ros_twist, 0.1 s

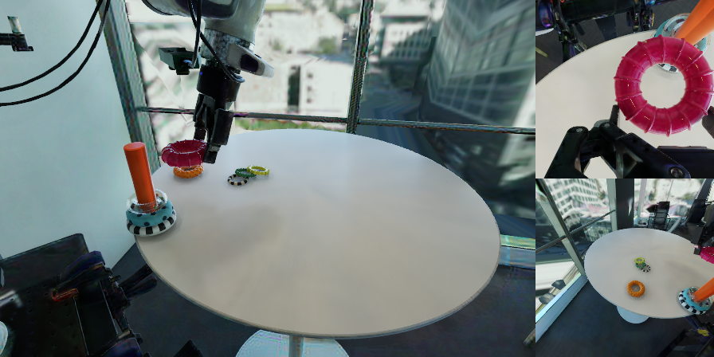R 434 43 179, -34 6 -94, 21 98 -1, 85. Camera 213 -453 415, 54 69 -48, 79 -61 0

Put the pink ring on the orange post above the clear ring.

twist: {linear: {x: -0.087, y: 0.115, z: 0.056}, angular: {x: -0.01, y: 0.01, z: -0.05}}
gripper: {position: 0.044}
